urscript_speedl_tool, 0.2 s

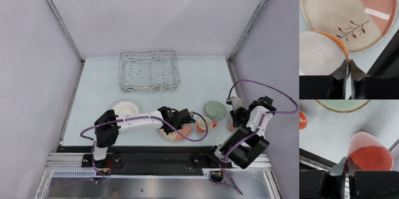R 449 855 350, -17 93 32, 87 -1 49, 4. L 79 855 337, 20 93 31, 30 24 -92, 5. Camera 955, -2 86 52, 100 2 0

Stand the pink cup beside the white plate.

speedl(in_tool([-0.001, -0.002, 0.000, 0.00, 0.00, 0.00]), a=5) # right
rq_move(255) # right
speedl(in_tool([0.102, 0.064, 0.059, -0.01, 0.03, 0.00]), a=5) # left
rq_move(255) # left
